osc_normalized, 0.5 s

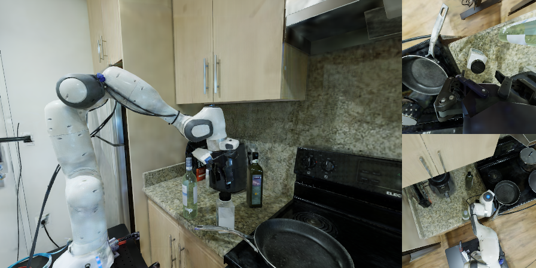R 489 -215 214, 12 -4 -99, 30 95 0, 88. Camera -39 -740 550, 61 78 -14, 79 -62 -2

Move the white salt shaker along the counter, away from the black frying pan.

[0.031, -0.009, -0.238, 0.000, 0.000, 0.000, -0.99]
